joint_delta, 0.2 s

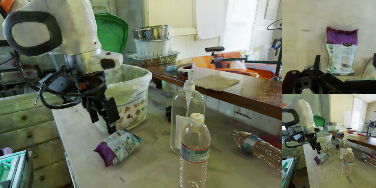R joints -13 -33 2 -163 7 138 -36, 358 -62 117, 13 3 -99, -32 95 -1, 88. Camera 286 -507 368, 37 87 -34, 91 -41 -4

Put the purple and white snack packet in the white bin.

R504517499494507521501501
